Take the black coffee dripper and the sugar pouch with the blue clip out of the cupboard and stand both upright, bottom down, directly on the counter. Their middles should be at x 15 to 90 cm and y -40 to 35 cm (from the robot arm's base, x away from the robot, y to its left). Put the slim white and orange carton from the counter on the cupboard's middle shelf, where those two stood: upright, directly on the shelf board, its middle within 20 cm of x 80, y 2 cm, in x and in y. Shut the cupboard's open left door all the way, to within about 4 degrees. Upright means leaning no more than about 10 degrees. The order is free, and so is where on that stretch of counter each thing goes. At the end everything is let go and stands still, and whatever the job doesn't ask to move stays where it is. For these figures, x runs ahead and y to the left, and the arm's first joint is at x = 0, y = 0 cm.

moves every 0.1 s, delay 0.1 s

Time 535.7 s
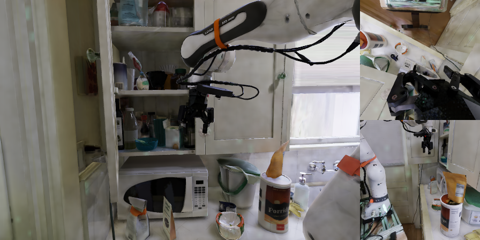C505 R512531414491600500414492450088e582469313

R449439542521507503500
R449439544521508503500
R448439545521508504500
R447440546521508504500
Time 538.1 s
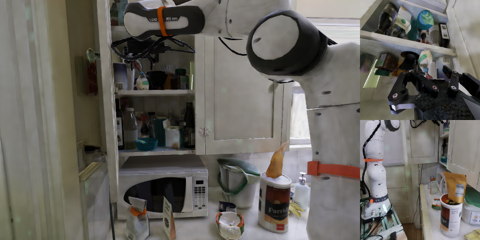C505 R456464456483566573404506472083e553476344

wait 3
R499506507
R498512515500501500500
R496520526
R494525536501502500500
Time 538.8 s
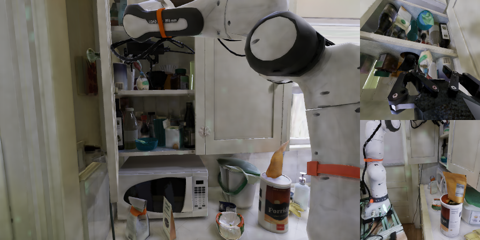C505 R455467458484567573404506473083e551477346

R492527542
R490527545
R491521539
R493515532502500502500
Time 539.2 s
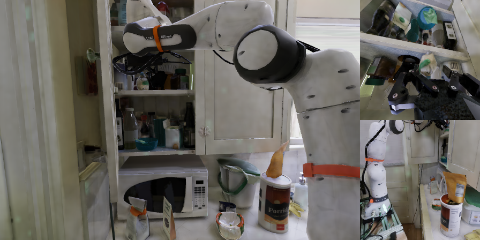C505 R453476469487567573403508475083e548480351

R495505521502500502500
R497499513502499502500
R497495508502499502460
R498495506502499502460
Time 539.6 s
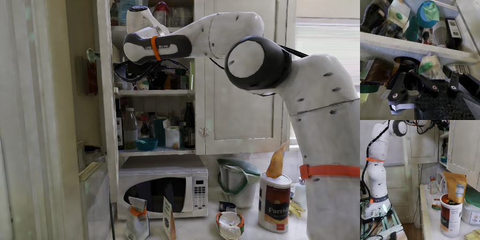C505 R452479473487567573403507476080e546482354

R498496505502499502460
R498497504502499502460
R499498504502499501460
R500499503501499501460
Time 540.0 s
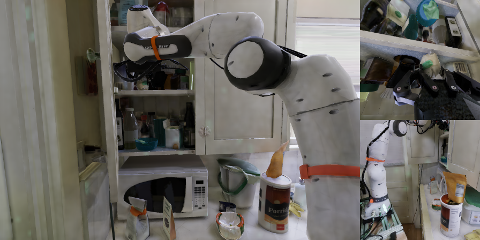C505 R452478473486566574403506476049e546483354

R501500502501499501460
R501500501500499500460
R502500499500500500460
R502500498
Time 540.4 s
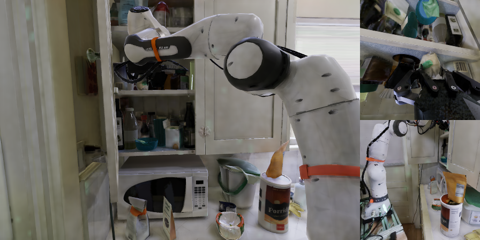C505 R452478475485565574403506475049e546483354

R501500498
R501500498
R501500498
R502495494
R503489491
R503486489
R503484487
R502488488
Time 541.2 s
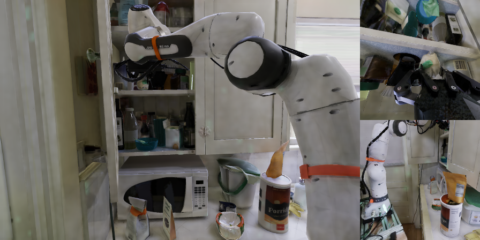C505 R452475474485564575403505476049e546482354

R501493490
R501496492
R501498493
R500498494
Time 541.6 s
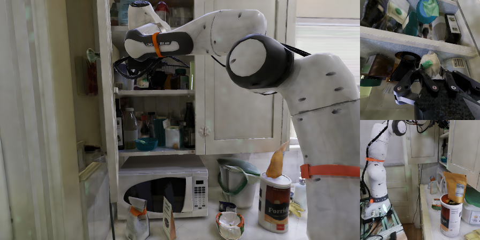C505 R453474472485565575403506476049e547482353

R499498496
R499498498
hold
hold
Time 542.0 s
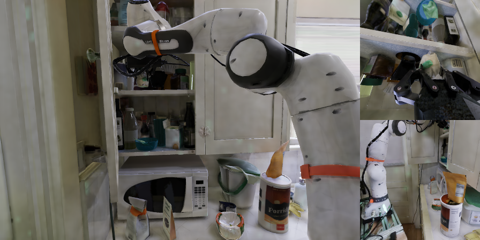C505 R453473471486566574403506476049e546482353

R499501502
R499501502
R499501502
R499501502
R499501502
R499501502
R499500502
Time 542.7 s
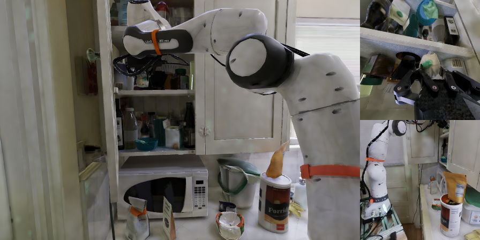C505 R453473471486566574403506476049e546482353

hold
hold
hold
hold
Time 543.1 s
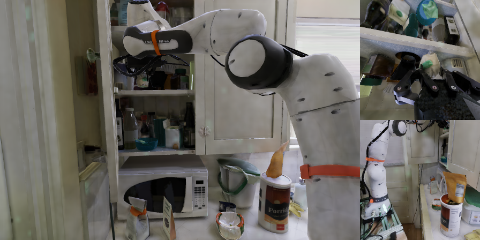C505 R453473471485566574403506476049e546482353

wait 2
R502499490
R504498480
R513497456
R522497433
R534498415
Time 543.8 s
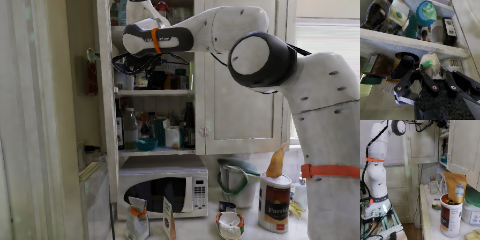C505 R452472465484566573404506474049e550479348

R544500405
R551515413501504500490
R554529425501507500490
R555554448501511501490
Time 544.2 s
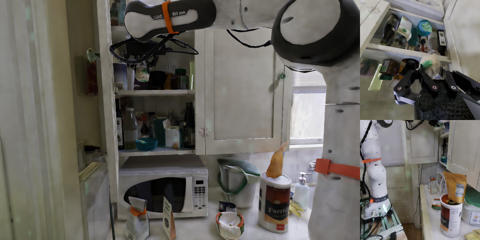C505 R461470441485567573404507474049e562471330

R553573467501514501490
R552587483502516502490
R553592494503518501490
R554592498504519501490
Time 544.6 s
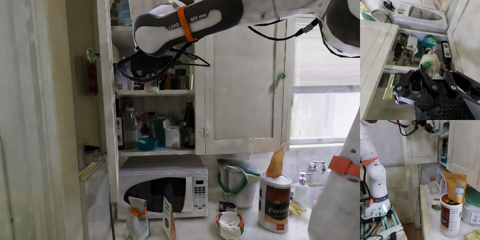C505 R471488433494569573401507485049e571469318

R553589497505519501490
R551585495505517501490
R549583494505515501490
R549581494505513501490
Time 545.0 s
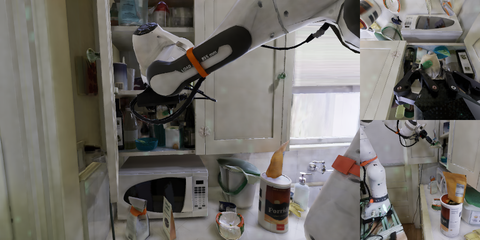C505 R485519434509569572400508505049e574469314

R548581494506511501490
R548581494505509502490
R547581494505507502490
R547580494505505502490
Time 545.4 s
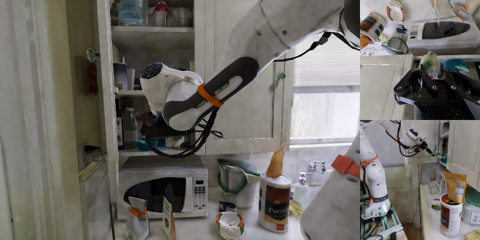C505 R497545434517568571402508516049e573469313

R545580494504503502490
R542583494503502502490
R539585495502501502490
R534587495
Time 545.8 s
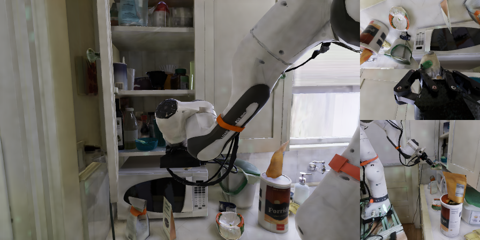C505 R510569434520566573402508519049e570469317

R530589495501501502490
R522591495
R516593496500501503490
R509595496500501503490
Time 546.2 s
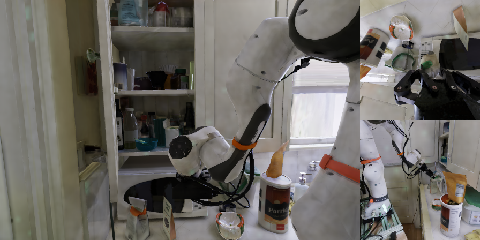C505 R518595434520565573402508520049e565471332

R505595498
R499590500
R496586502
R494570502
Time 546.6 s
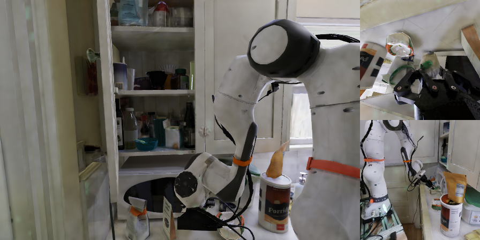C505 R521619433521566572403508521049e559477351

R493556501
R494539501
R495527501502499502490
R497518500502499502490
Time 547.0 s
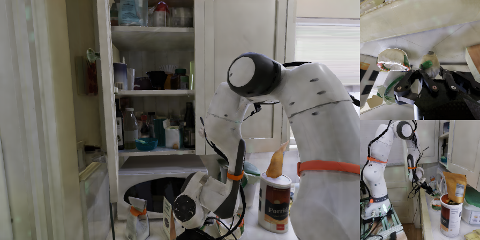C505 R520638434521567571403508521049e554488368

R499514499502499502490e501511513
R500508498502499502490e502506508
R500504497502499502490
R501500497
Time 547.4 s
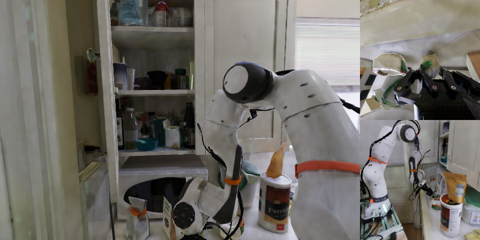C505 R519642434521566572403508521049e553491372

R501497497
R501497497
R502497496
R503497496501500502534
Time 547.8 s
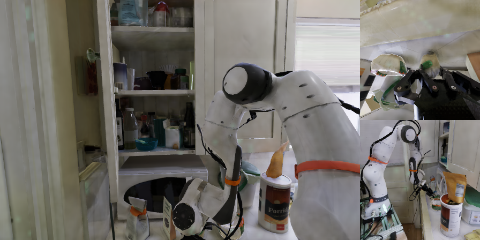C505 R518642434520566572402507521049e553492372

R504498495501500501534
R503497496501500500534
R502497497500500500526
R501497498500500500518
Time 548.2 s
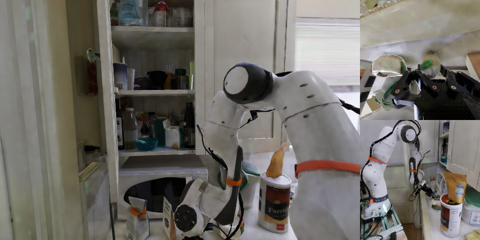C505 R519642434519566573402506521069e553492372

R501497499500500500509
R501498499
hold
hold
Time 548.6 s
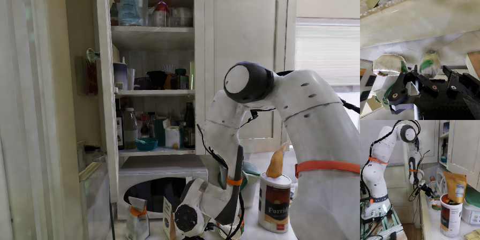C505 R520641434519565573402506521083e554491372

hold
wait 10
R498496494
R496490488
R492475472
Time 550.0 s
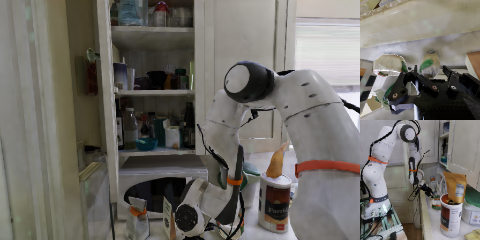C505 R519641433519566573402506521083e554490370

R488461458
R485452453501498499500
R485447454502496499500
R479450469502489499494
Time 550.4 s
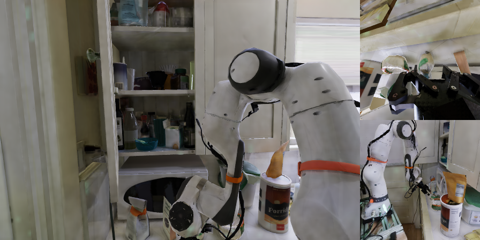C505 R514632420518567572402504521083e554484361

R473455483502483500494
R466459496502476500490
R458462503503472501494
R460467506503472501492
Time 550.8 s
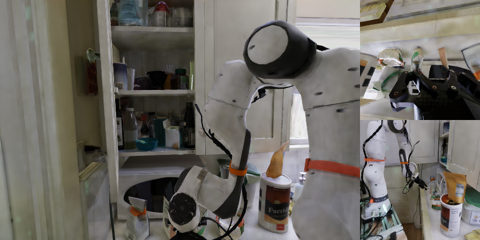C505 R503621416502566575400501502070e556477349

R464472506503475500500
R475479507502482500500
R481484508502487499500
R488489508501492499500
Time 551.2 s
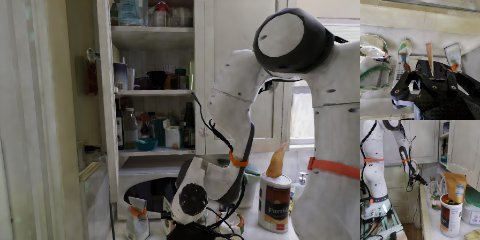C505 R495615416486565575401499483067e558474344

R492493507501494499500
R495495507501496499500
R497496507501497499500
R497496507
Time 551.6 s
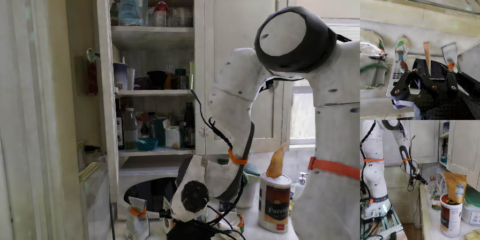C505 R493614416483565574402499479067e558474344

R497496507
R498496506
R498498504
R499499501
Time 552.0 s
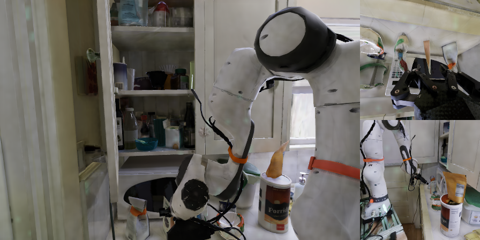C505 R493613418483565574403500477067e558474344

hold
hold
hold
hold
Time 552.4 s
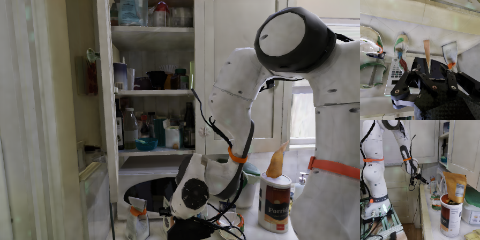C505 R492613417482565574403500477067e558474344

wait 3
R499506506
R497511513
R494520523
R491529531
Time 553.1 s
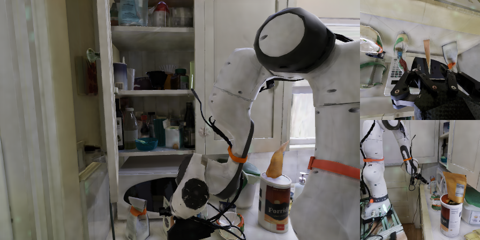C505 R492613419482564574403500476067e558475347

R489536536
R488541538
R488537533
R490533527
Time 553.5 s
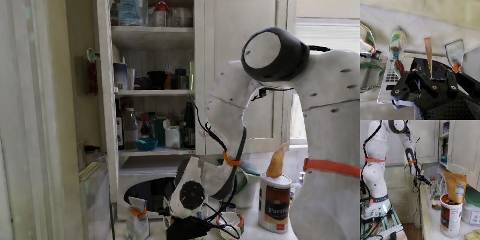C505 R489620428482565574403499476067e556480356

R493524518
R495516511e499514522
R497511507501501499460e500510515
R498507504501500499460
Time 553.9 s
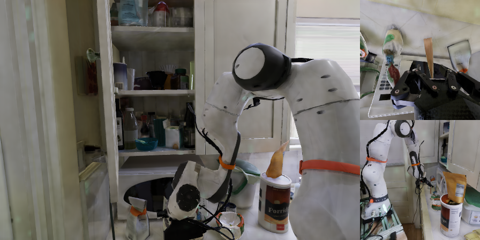C505 R488624432482565573403499477064e555484363

R499507503501500499460
R499506503502501499460
R499506502501501499460
R499505501501500500464
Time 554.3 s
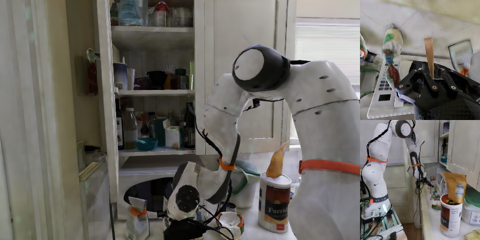C505 R488625432482565574403500477031e556485364

R499503500500500500474
R500502500500500500482
R501502500500500500484
R501502500500500500484
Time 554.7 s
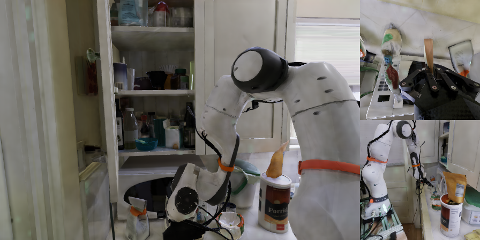C505 R487626433482564575403500476016e555485365

R501502500500500500484
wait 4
R501493499
R501484499
R501478499
R501472499
R501472499
R501475498
R502480497
